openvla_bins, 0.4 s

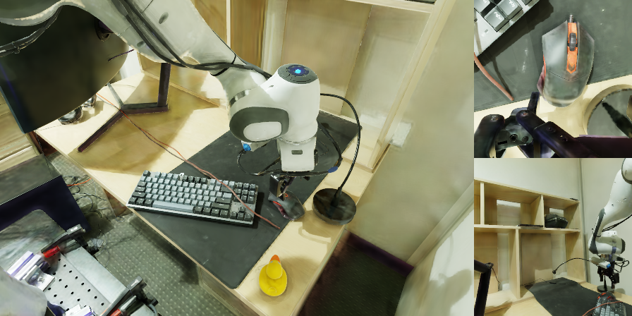R 151 80 740, 13 67 73, 77 -53 35, 88. Camera 630, 1 -75 -66

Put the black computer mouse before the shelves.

128 128 128 128 129 128 255
